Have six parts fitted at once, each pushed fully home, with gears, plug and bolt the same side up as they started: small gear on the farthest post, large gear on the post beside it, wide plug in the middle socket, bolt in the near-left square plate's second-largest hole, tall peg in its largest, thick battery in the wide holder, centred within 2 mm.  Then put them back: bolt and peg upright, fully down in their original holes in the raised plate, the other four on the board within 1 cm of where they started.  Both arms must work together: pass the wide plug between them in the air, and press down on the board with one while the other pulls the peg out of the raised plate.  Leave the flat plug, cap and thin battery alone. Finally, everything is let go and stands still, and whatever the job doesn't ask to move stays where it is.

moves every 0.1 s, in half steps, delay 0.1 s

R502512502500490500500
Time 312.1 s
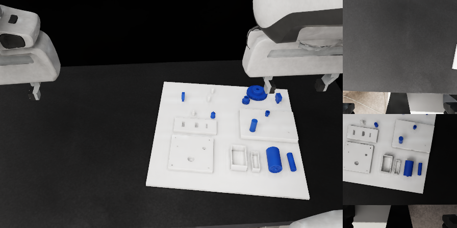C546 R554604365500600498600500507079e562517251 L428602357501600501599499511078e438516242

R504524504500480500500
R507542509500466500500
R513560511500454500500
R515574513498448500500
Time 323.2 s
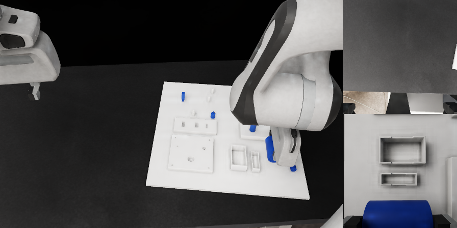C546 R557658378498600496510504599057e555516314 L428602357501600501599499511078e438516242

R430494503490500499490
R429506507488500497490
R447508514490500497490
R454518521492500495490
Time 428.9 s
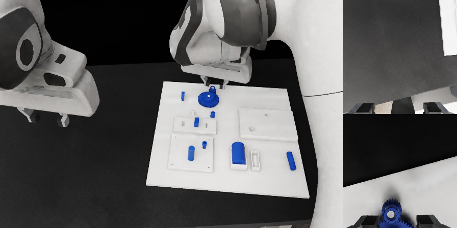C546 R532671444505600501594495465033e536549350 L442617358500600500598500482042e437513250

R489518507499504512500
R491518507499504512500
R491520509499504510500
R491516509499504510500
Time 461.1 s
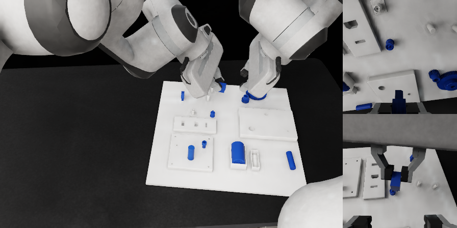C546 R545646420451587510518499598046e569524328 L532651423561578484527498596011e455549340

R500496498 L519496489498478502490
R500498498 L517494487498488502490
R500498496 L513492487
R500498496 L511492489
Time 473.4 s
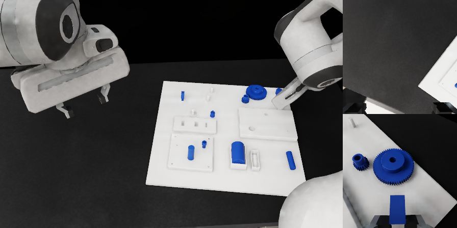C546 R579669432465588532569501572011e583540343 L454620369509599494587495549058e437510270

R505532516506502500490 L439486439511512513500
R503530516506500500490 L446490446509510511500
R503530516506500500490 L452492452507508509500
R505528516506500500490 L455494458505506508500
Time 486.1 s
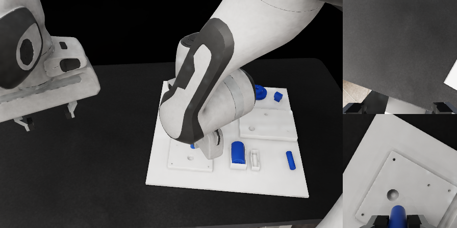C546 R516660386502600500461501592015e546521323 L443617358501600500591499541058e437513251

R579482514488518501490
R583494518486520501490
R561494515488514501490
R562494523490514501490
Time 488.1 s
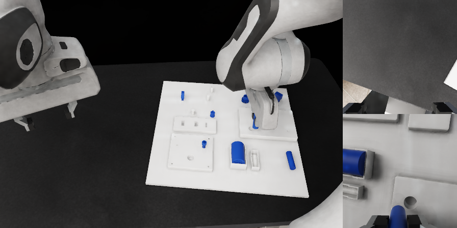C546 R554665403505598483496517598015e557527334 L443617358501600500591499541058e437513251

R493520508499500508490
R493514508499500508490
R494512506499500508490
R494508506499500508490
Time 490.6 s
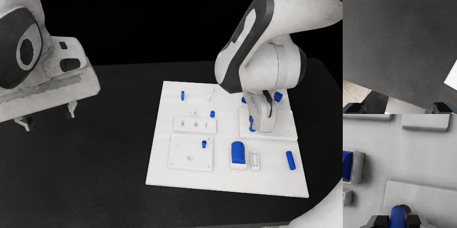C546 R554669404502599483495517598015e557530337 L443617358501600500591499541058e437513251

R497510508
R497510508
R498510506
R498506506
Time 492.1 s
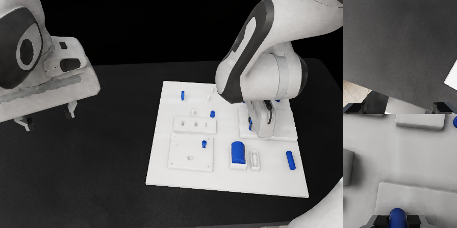C546 R553672405501600493495507600015e557530338 L443617358501600500591499541058e437513251

R500506500510498501490
R500504500508500499490
R500506498508500499490
R500508496508500499490
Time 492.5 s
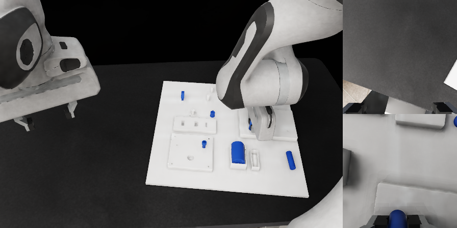C546 R553672405501600496495504600015e557530338 L443617358501600500591499541058e437513251

R500512494508500499490
R500510494506500498490
R500510494
R500510494
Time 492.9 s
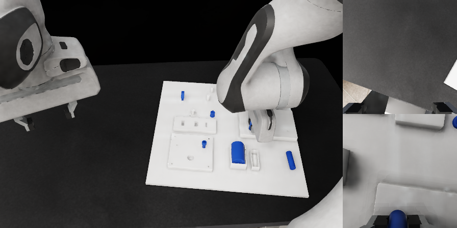C546 R553672405501600499495501600015e557530338 L443617358501600500591499541058e437513251

R500510494
R500510494
R500510494
R500510494
R500510494
R500502498
R502496500
R502496500502500498515
R502496500502500498515
R502496500502500498515
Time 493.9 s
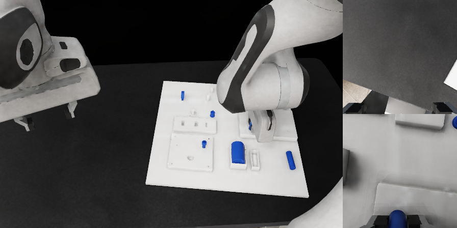C546 R553673405501600500495500600030e557530338 L443617358501600500591499541058e437513251

R502494498
R502494498
R502492498
R502492498
R500476496
R501462492
R499438492
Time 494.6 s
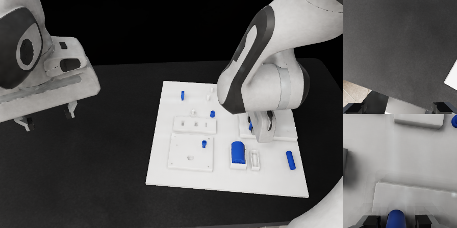C546 R554672405501600501495499600031e557529337 L443617358501600500591499541058e437513251

R499416488
R476412472498494500500
R451414458498488500500
R451436454498488500500
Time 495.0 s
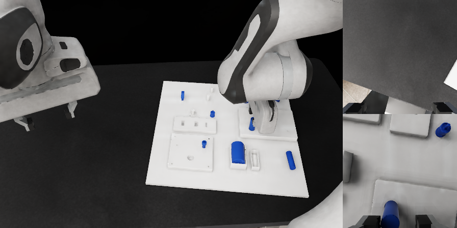C546 R552663406501600502493499600031e557526332 L443617358501600500591499541058e437513251

R434460445496484500500
R426478440496480500500
R418488440496478500500
R412490439498478500500
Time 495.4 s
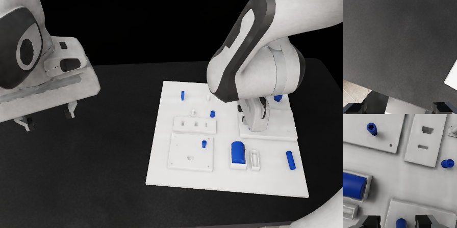C546 R542660401500600501483499599031e554522326 L443617358501600500591499541058e437513251

R410488441500478498500
R412484441500478498500
R418490444500480498500
R424498448500480500500
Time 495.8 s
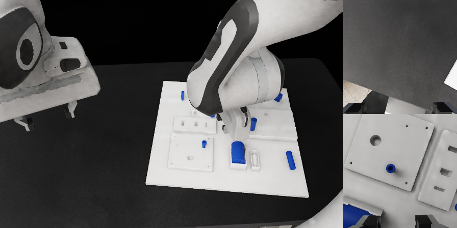C546 R528660394500600500471500596031e551521325 L443617358501600500591499541058e437513251

R447514460502486500514
R466528471502492500514
R485526483500496498509
R493536489
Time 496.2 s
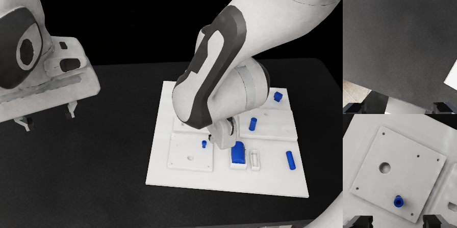C546 R521662390500600501465499593044e548522325 L443617358501600500591499541058e437513251

R496540496
R496536500
R496532502
R494528504
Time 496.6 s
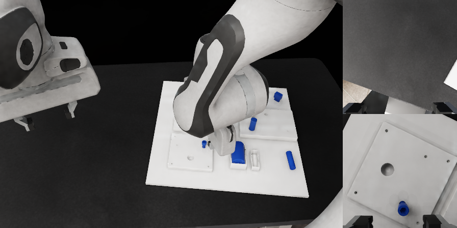C546 R521667389500600500464500593044e548524328 L443617358501600500591499541058e437513251

R494526506
R494526506
R494526506
R494526506
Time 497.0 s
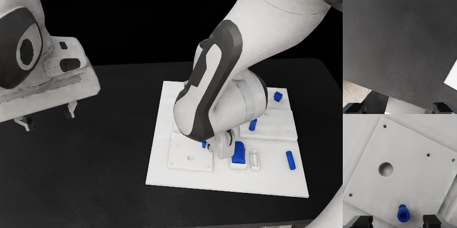C546 R521669389500600500464500593044e547525330 L443617358501600500591499541058e437513251

R494524506
R494524506
R494518506
R496514506
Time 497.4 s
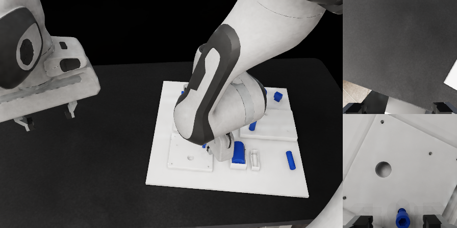C546 R521672389500600500464500593044e546527332 L443617358501600500591499541058e437513251

R496510504
R496508504
R496506504
R496506504
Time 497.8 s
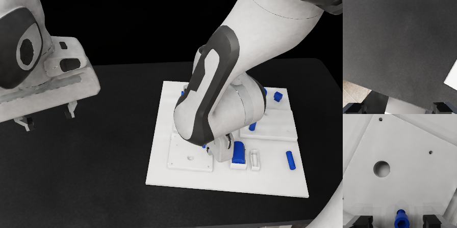C546 R521672390500600500464500593044e546528333 L443617358501600500591499541058e437513251

R496506502
R496506502
R498504500
hold
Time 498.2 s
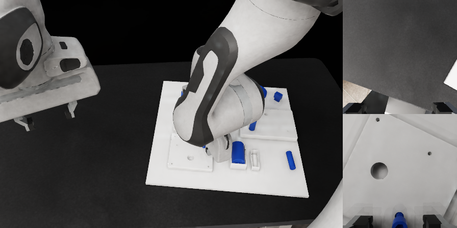C546 R520673390501600500465500594044e545528333 L443617358501600500591499541058e437513251

hold
hold
hold
R500498500502500500460
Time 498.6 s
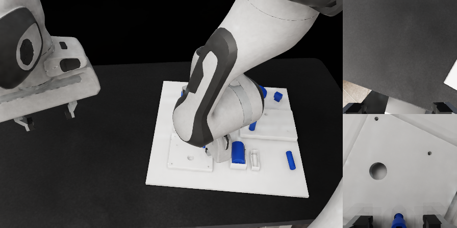C546 R520673390501600500465500594044e545528334 L443617358501600500591499541058e437513251

R500498500502500500460
R500498498500500500472
R500498498500500500489
R500498498500500500489
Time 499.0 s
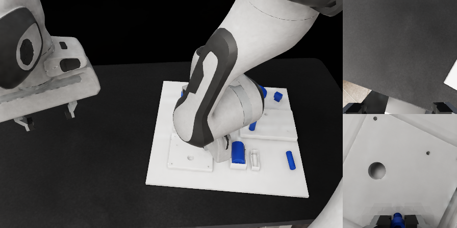C546 R520673390501600500465500594011e545527333 L443617358501600500591499541058e437513251

R500498498500500500489
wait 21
R502480496
R502464494
R502438494
R504418494
R522406504496506502490
R543402513494512502490
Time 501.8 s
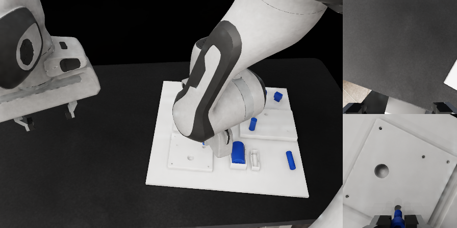C546 R520665390501600501465499594011e547523327 L443617358501600500591499541058e437513251

R568428527490516501490
R583458537488518501490
R589484543488518501490
R565500539490512503490
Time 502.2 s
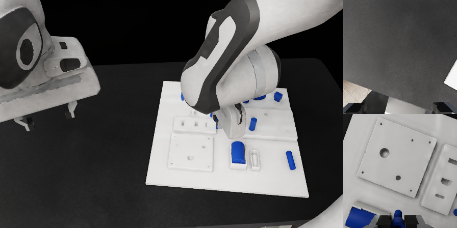C546 R531654394503600498476502597011e552519320 L443617358501600500591499541058e437513251

R563506545488512503490
R562510549488514503490
R570512558486516503490
R558516553488512505490
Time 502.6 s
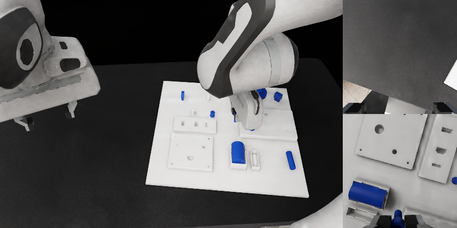C546 R542653398504600494484506599011e555519321 L443617358501600500591499541058e437513251

R562520557488514505490
R566522559488516505490
R573522562486518505490
R558522555488512505490
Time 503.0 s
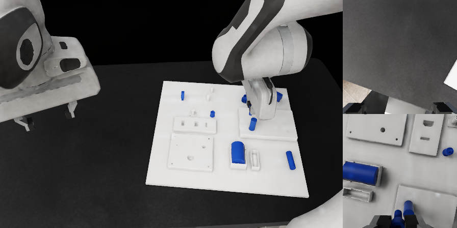C546 R552653403504599490494510599011e557520324 L443617358501600500591499541058e437513251

R560528559488512505490
R561532561488514505490
R552532554489512507490
R544544554489510507490
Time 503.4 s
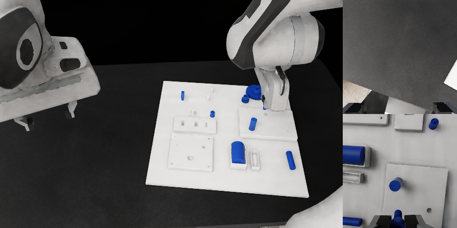C546 R562654409503599486502514599011e560523329 L443617358501600500591499541058e437513251

R532556549491506507490
R519566544493502508490
R509570539493500508490
R503566536495500508490
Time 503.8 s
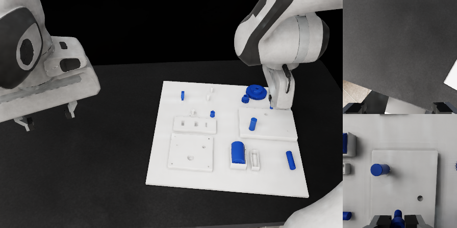C546 R566659413503599484506516599011e561527334 L443617358501600500591499541058e437513251

R501558534497498508490
R502550532500498506490
R502538528500498506490
R502534526500498506490
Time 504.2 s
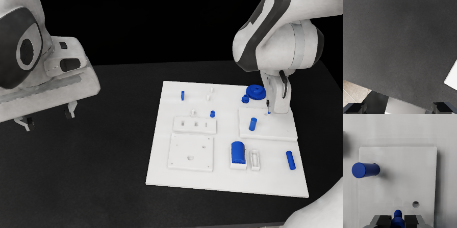C546 R566664414503598483506517598011e562531339 L443617358501600500591499541058e437513251

R502532524500498506490
R502530522500498506490
R502526520500498506490
R502524520500498506490
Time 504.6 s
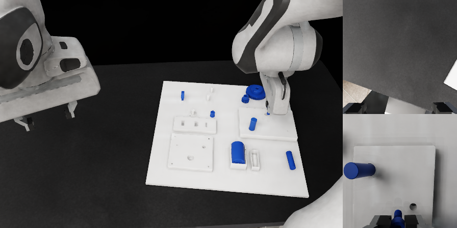C546 R566666415503598483506517598011e562532340 L443617358501600500591499541058e437513251

R502522520500498506490
R502524520500498506490
R502526520500498506490
R503528518500498506490
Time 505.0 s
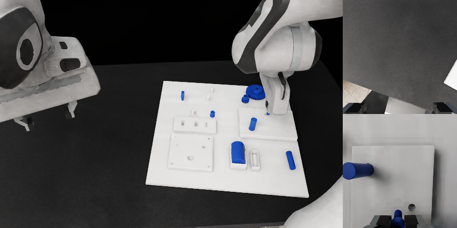C546 R566666416502599483505517598011e562533341 L443617358501600500591499541058e437513251

R501526512
R501520508
R500514506
R500510506
